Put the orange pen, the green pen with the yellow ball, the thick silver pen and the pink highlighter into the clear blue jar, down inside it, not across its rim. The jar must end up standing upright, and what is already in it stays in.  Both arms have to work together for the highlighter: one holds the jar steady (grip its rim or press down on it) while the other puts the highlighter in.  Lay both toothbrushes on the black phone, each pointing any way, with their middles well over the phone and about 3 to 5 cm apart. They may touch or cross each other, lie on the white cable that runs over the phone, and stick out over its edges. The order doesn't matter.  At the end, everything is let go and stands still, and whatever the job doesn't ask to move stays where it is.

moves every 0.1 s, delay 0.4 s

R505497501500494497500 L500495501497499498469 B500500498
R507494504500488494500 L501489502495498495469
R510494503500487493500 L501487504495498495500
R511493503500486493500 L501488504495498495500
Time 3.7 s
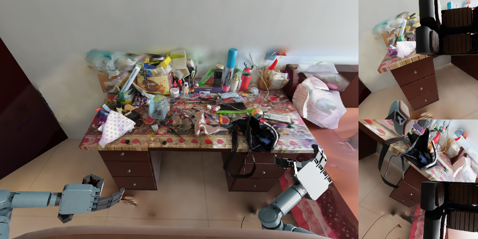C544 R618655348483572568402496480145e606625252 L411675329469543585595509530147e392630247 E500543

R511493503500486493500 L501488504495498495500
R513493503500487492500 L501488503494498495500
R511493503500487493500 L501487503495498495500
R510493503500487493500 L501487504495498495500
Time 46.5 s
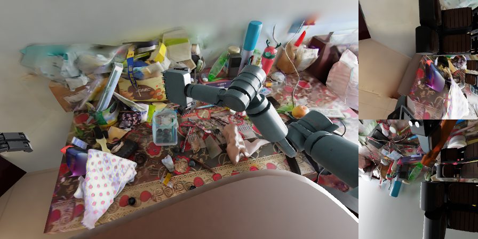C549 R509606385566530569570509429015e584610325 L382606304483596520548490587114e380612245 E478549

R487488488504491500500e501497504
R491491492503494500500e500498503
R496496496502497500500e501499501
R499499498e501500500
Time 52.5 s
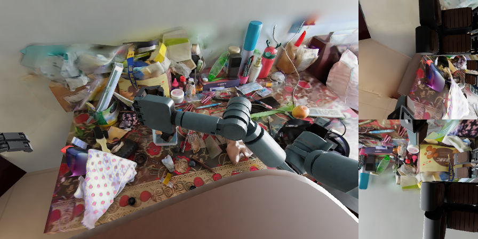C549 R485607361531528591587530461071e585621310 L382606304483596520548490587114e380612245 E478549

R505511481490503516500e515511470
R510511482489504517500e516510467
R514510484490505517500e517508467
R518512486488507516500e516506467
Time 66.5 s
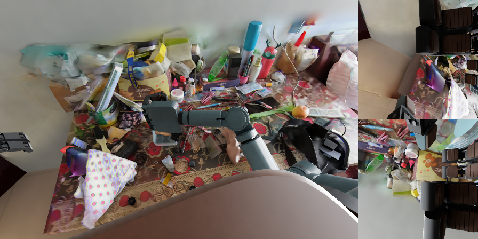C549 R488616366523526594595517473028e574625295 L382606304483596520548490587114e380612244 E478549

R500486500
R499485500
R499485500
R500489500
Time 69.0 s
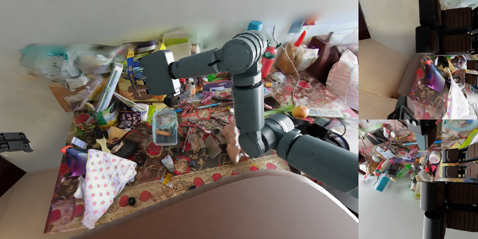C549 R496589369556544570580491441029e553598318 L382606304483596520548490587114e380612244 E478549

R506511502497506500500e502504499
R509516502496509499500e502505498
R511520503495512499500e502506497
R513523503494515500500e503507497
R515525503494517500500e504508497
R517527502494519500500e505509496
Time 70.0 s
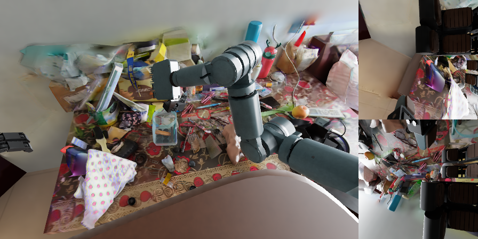C549 R504602370574552543559482421029e555603316 L382606304483596520548490587114e380612244 E478549

R519527502501524505500e508513492
R518525502502523505500e508513492
R518522504504522505500e508511493
R516521504507522507500e509512492
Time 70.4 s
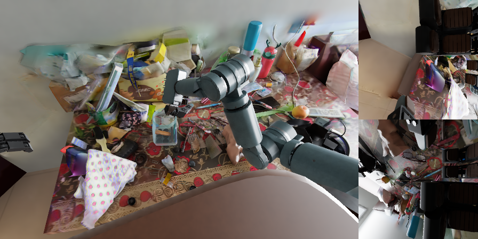C549 R512615371581558512529479407029e558607314 L382606304483596520548490587114e380612244 E478549

R516518505508520508500e509512491
R514514505509517508500e509511491
R513512506511516508500e509511491
R511509507512514508500e508510492
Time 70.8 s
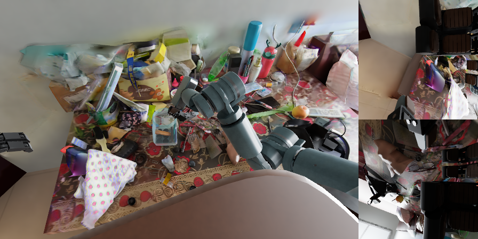C549 R520625372574566486496485401029e561612310 L382606304483596520548490587114e380612244 E478549

R509507507512512508500e508509492
R507504506512510507500e507508492
R505502505512508508500e507508492
R504500505512506507500e508508493
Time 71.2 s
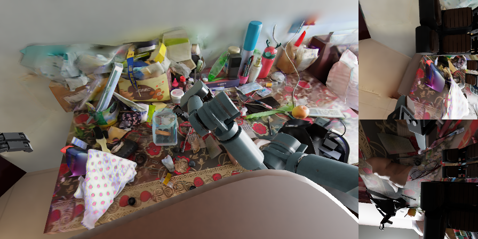C549 R525631374559578479470497405029e565617306 L382606304483596520548490587114e380612244 E478549

R503499504511504506500e507507493
R502498503510502506500e507506494
R501497503509502505500e506505495
R500497502507502504500e503503496
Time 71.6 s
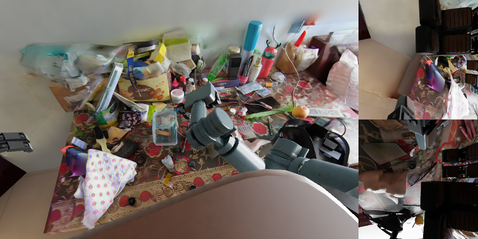C549 R528632377545588488456510411029e568620303 L382606304483596520548490587114e380612244 E478549

R500499501504501502500e503503497
R500499501502500501500e502502499
Re502501500
hold
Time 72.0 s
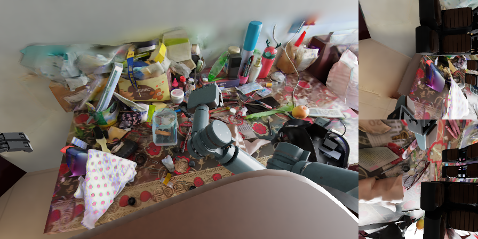C549 R528631379537593499451519415029e570623301 L382606304483596520548490587114e380612244 E478549

hold
hold
hold
R500507500
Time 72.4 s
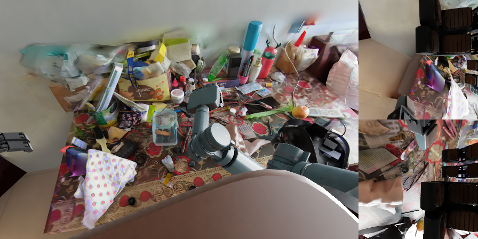C549 R528630379535593502450520416029e571623300 L382606304483596520548490587114e380612244 E478549

R500513500
R501515499500499499500
R500514500
R500514500499499500500
R501514500
R501514500500499500500
R500511500
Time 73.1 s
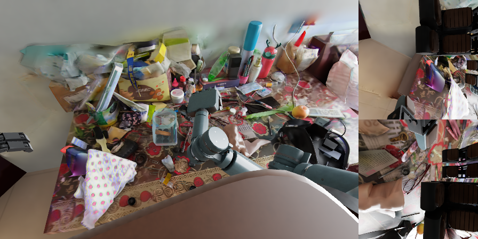C549 R528635379535594502451521415029e572624299 L382606304483596520548490587114e380612244 E478549

R501511500499499499500
R500513500
R500515500
R500514499500499500500
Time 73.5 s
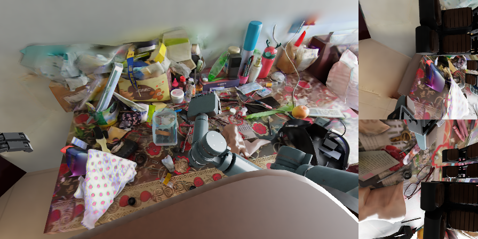C549 R528641379535594502452520415029e574625298 L382606304483596520548490587114e380612244 E478549

R501514500499498499500
R501515500
R500515500
R500511500
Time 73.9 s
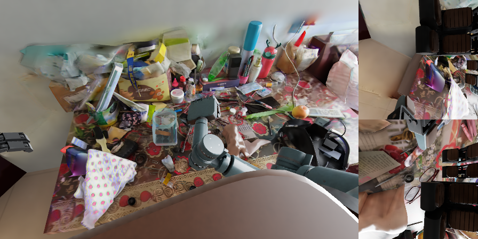C549 R528646379535594502453519414029e575625297 L382606304483596520548490587114e380612244 E478549

R501510500
R500513500
R500511499
R500506499
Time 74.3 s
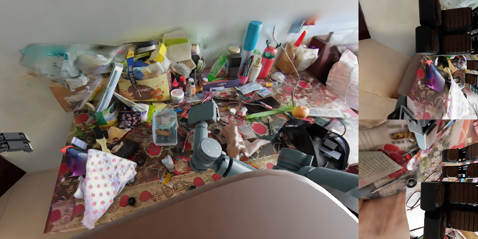C549 R528652379536593502454519413029e576626297 L382606304483596520548490587114e380612244 E478549

R500505500
R500504501500499500496
R501503501
R501503501500500500493
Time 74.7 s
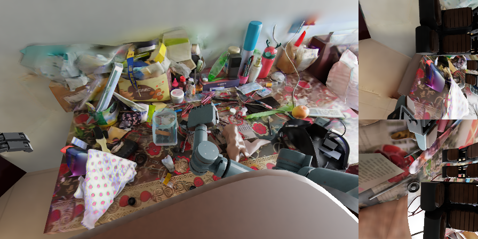C549 R529656379536593502454519413029e575626296 L382606304483596520548490587114e380612244 E478549

R500503501500500500495
R500504503500500500493
R502504505500500500494
R502502503
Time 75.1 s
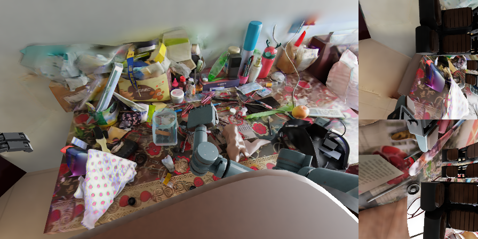C549 R528657380536593503455520413022e576626296 L382606304483596520548490587114e380612244 E478549

R502502501
R501495500
R500489500
R500486500
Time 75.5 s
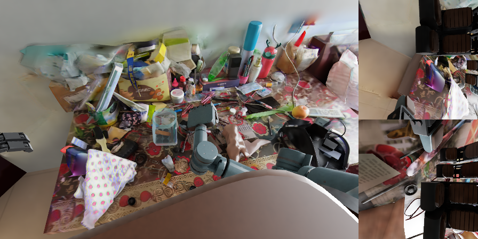C549 R528657381536593503455520413012e576626297 L382606304483596520548490587114e380612244 E478549

R500486500
R499487500
R499487500
R500486500
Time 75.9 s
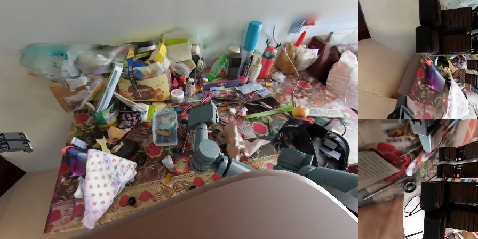C549 R529655381536593503455520413011e576626297 L382606304483596520548490587114e380612244 E478549

R500492501
R500492501
R500488500
R499486500
